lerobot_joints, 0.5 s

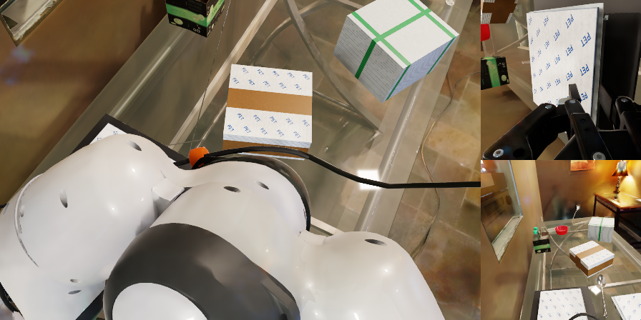R joints 27 57 48 -104 -93 84 60, 405 446 53, 72 -45 -52, -45 27 -85, 27. Camera 151 201 801, 45 -6 -89, -3 -100 6
{"j1.pos": 27.3, "j2.pos": 56.6, "j3.pos": 47.8, "j4.pos": -103.9, "j5.pos": -93.4, "j6.pos": 83.6, "j7.pos": 60.1, "grip.pos": 30}

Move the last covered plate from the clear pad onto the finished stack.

{"j1.pos": 25.9, "j2.pos": 57.7, "j3.pos": 46.2, "j4.pos": -103.9, "j5.pos": -96.0, "j6.pos": 86.5, "j7.pos": 60.1, "grip.pos": 31}
